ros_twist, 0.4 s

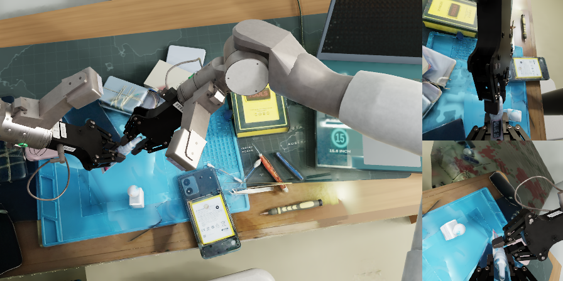R 437 32 143, -12 79 -60, 56 55 62, 18. L 433 59 127, -19 -68 -71, -97 1 25, 15. Camera 136 -36 969, 31 -8 -95, -25 -97 0

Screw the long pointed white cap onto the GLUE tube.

right_twist: {linear: {x: -0.001, y: 0.000, z: 0.001}, angular: {x: -0.10, y: 0.66, z: -0.49}}
right_gripper: {position: 0.013}
left_twist: {linear: {x: 0.000, y: 0.000, z: 0.002}, angular: {x: 0.00, y: 0.00, z: 0.00}}
left_gripper: {position: 0.000}
